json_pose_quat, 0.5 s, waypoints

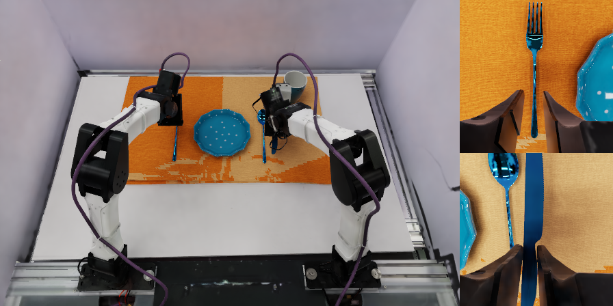R 440 -150 77, 60 -8 -80, -8 -100 4, 16. L 479 182 77, 57 1 -82, 0 -100 -1, 21. Camera -168 11 964, 51 -1 -86, -1 -100 1
{"right": {"position": [0.440, -0.150, 0.077], "rotation": [0.031, 0.948, -0.033, 0.315], "gripper": 0.016}, "left": {"position": [0.479, 0.182, 0.077], "rotation": [0.004, -0.954, -0.001, -0.300], "gripper": 0.021}}

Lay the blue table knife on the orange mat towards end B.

{"right": {"position": [0.445, -0.181, 0.047], "rotation": [0.007, 0.941, -0.013, 0.338], "gripper": 0.000}}
